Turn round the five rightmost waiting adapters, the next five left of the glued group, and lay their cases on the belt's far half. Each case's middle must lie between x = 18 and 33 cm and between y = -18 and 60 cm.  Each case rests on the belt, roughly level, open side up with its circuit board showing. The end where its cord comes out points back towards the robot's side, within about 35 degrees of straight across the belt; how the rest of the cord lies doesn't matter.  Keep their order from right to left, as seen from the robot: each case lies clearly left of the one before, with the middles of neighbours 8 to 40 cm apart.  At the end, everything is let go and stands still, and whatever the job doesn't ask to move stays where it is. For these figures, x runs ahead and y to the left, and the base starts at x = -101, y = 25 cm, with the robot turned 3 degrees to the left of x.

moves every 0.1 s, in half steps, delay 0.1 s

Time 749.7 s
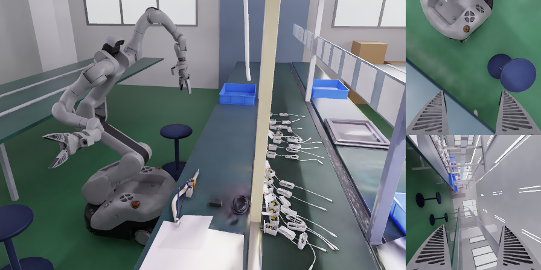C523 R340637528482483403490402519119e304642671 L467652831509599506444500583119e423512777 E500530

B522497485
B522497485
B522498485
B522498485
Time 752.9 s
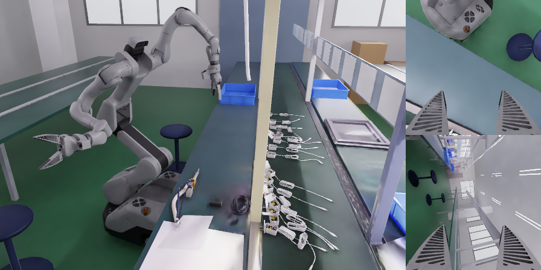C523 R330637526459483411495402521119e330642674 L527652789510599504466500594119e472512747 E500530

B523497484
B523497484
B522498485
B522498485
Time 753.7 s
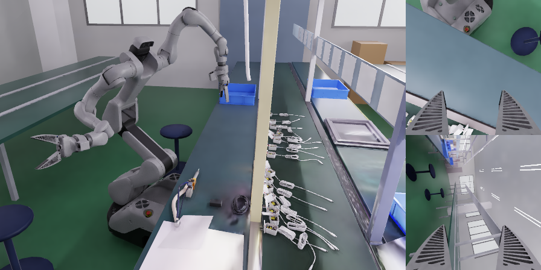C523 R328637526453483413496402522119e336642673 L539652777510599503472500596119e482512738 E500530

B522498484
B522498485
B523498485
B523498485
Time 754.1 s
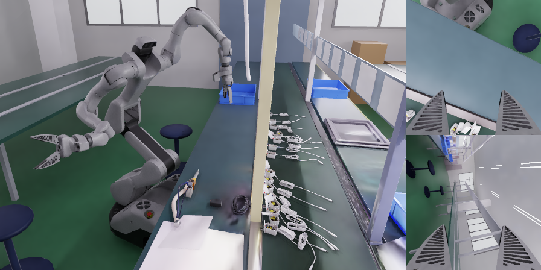C523 R326637526451483415497402522119e339642673 L546652771511599503475500597119e487512734 E500530

B523498484
B523498484
B522498484
B522498485
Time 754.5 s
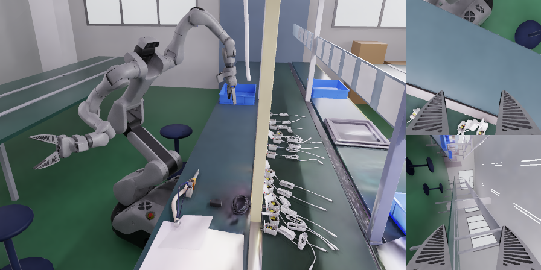C523 R325637527448483417498402522119e343642673 L553652763511599503478500598119e493512728 E500530

B522498485
B522498485
B522498485
B523498485
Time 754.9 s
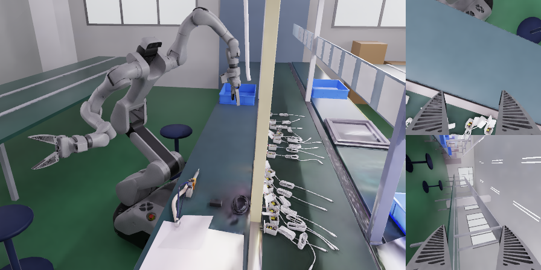C523 R324637527446483418498402522119e346642672 L558652757511599503481500598119e497512724 E500530

B523498485
B523498484
B523498484
B522498484
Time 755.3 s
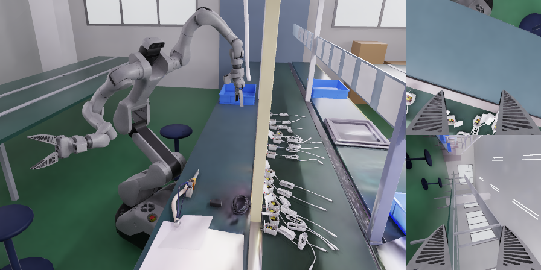C523 R323637527443483420499402522119e349642671 L564652750511599502484500599119e502512718 E500530

B522498485
B522498485
B522498485
B523498485
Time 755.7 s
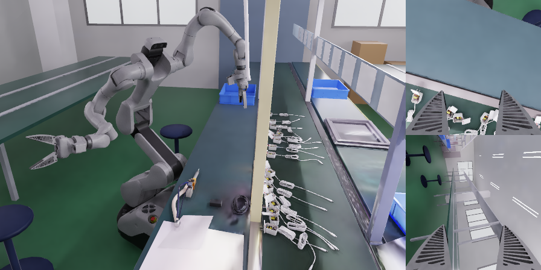C523 R321637527441483421500402522119e352642671 L569652742511599502487500599119e506512713 E500530

B523498485
B523498485
B523498484
B522498484
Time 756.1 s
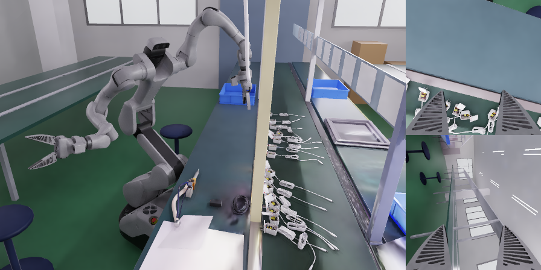C523 R320637527438483423500402522119e355642670 L574652735511599502490500599119e510512707 E500530

B522498484
B522498485
B522498485
B522498485
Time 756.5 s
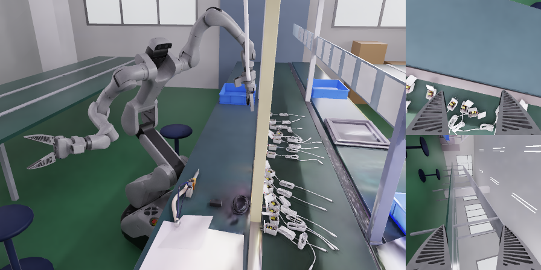C523 R319637527436483425501402522119e358642669 L579652727511599501493500600119e515512702 E500530

B523498484
B523499484
B523499484
B523499485
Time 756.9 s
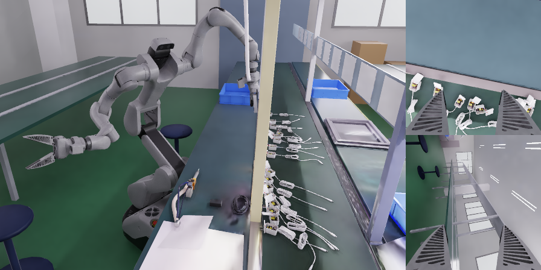C523 R317637528434483427502402522119e361642668 L584652719511599501496500600119e519512696 E500530

B523498485
B522498485
B522498485
B522498484
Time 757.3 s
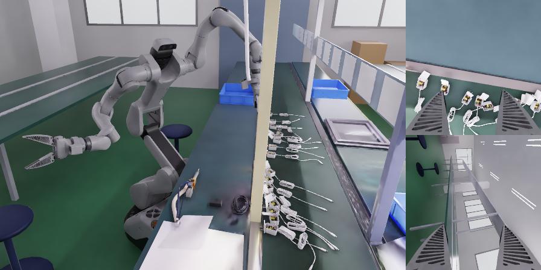C523 R316637528432483429502402522119e365642667 L589652712511599500499500600119e522512690 E500530

B522498484
B523499484
B523499485
B523499485
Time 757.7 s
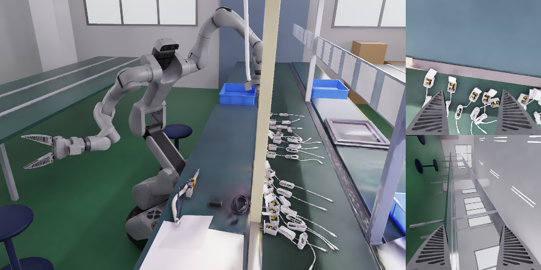C523 R315637528429483431503402522119e368642666 L593652703511599500502500600119e526512684 E500530

B523499485
B523498485
B523498484
B523498484
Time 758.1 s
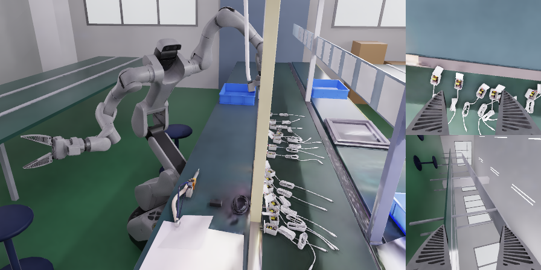C523 R314637529427483434504402522119e371642664 L597652695511599500505500600119e530512678 E500530

B522498484
B522499485
B522499485
B522499485
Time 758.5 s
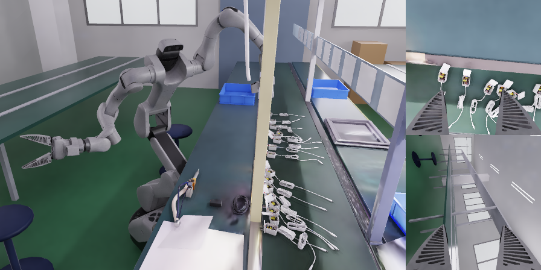C523 R313637529425483436504402522119e373642663 L601652687511599499508500600119e533512671 E500530

B523499485
B523499484
B523498485
B518499489
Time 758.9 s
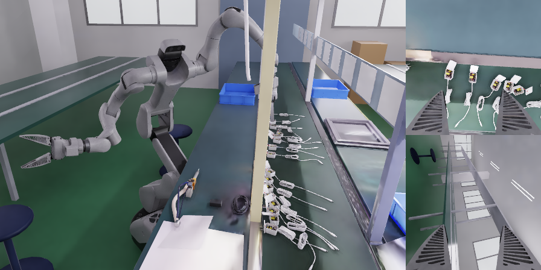C523 R311637530423483438505402521119e376642662 L604652678511599499511500599119e536512666 E500530

B513499493
B508499497
hold
hold
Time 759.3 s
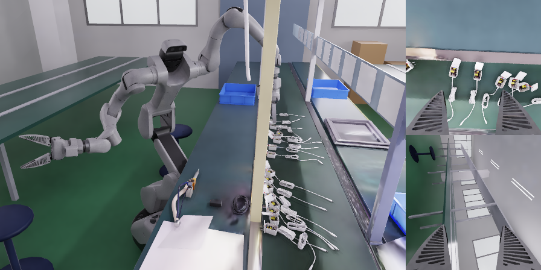C523 R311637529423483439505402521119e378642660 L606652675511599499512500599119e537512662 E502532

hold
E661570
E661570
E620532
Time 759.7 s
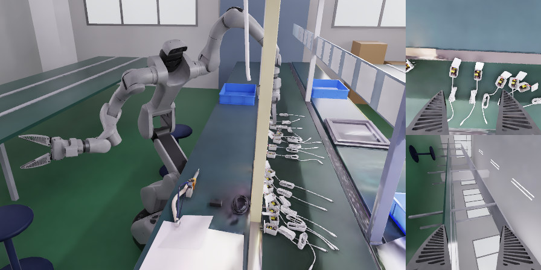C523 R311637529423483439505402521119e378642660 L606652675511599499512500599119e537512662 E514539

E548502
E508502
hold
hold
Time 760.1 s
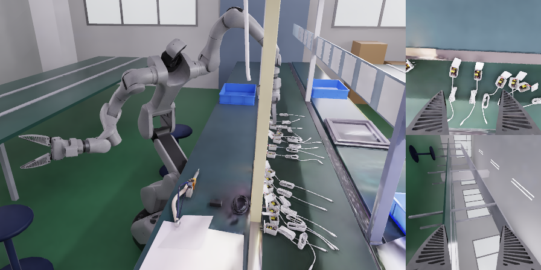C523 R311637529423483439505402521119e378642660 L606652674511599499512500599119e539514661 E532543

L504506494501502502500e507506495
L509524481502506506500e526524480
L512552462507514512500e550548463
L508580449508518518500e568574451
L502604445509518522500e578594449
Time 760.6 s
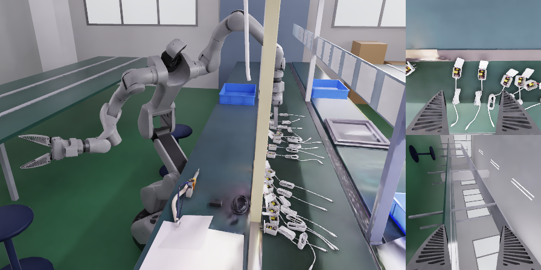C523 R311637529423483439505402521119e378642660 L608660666505600501520498598119e545521656 E532543

L493618444508518523500e579608451
L485622454506516524500e571614458
L479614466503512523500e561608469
L478594479503508518500e546590480
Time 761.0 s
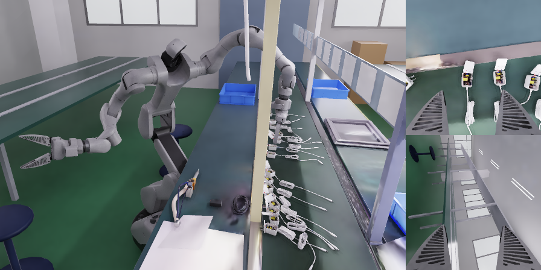C523 R311637529423483439505402521119e378642660 L607682654490599504532500595119e558539648 E532543

L483560492503504512500e528560490
L493528503e514528496
L498510505
L497504503
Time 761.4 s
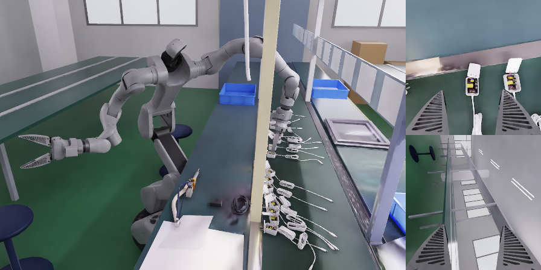C523 R311637529423483439505402521119e378642660 L605689653485599505533500594119e562548647 E532543

L497502503
L499502503
L499502503
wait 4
L497510499500500500460
L497518499500500500460
L499522498499500498460
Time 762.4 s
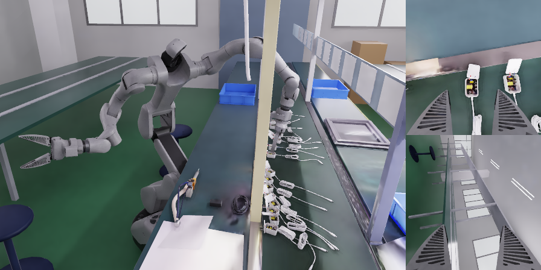C523 R311637529423483439505402521119e378642660 L604691653485599506534500594071e563549646 E532543

L499520498499500498483
L498518496500500500492
L498516496
L498514496
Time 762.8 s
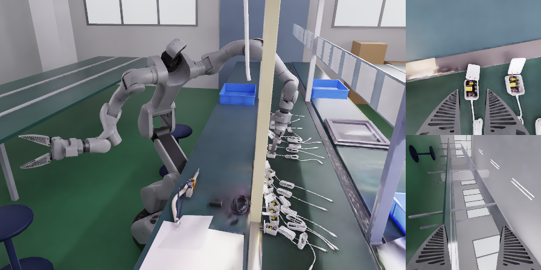C523 R311637529423483439505402521119e378642660 L604694653485599506534500594057e563551646 E532543

L499514498
L501514497
L499512498
L501510497
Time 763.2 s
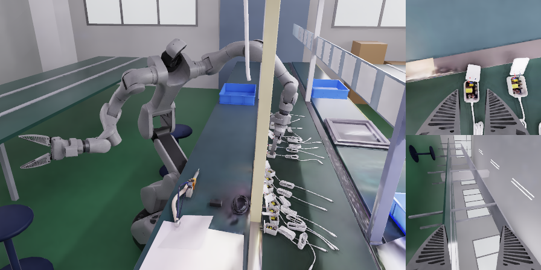C523 R311637529423483439505402521119e378642660 L603696653485599506535500594057e563552645 E532544

L501510497
L500510496
L500508496
L501508497
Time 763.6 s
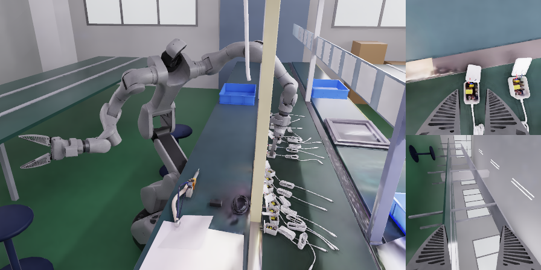C523 R311637529423483439505402521119e378642660 L603698653485599506534500594057e564553645 E532544

L501506497
L501506497
L501508497
L501508497
